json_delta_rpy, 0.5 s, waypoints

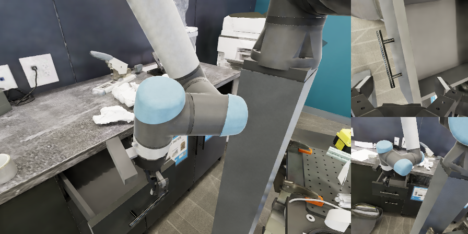R 170 319 28, 33 -9 -94, 92 -21 35, 85. Camera -123 526 422, 57 -63 -52, -74 -67 0

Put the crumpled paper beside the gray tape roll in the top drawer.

{"arm": {"position": {"x": 136.5, "y": -27.8, "z": 84.6}, "rotation": {"roll": 11.6, "pitch": 18.0, "yaw": -6.4}}}
